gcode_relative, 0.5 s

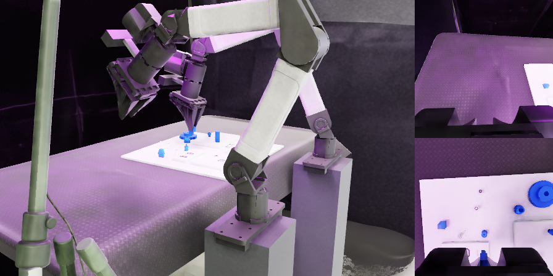R 378 -96 89, 30 3 -95, -4 -100 -4, 10. L 311 266 199, 75 -1 -67, 0 -100 1, 28. Camera -328 951 382, 51 -82 -25, -85 -53 0

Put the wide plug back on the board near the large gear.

T1 G91 G1 X22.8 Y-56.0 Z-1.0 A-1.4 B-0.1 C0.0 S0.0
T2 G91 G1 X0.0 Y0.0 Z0.0 A0.0 B0.0 C0.0 S27.3
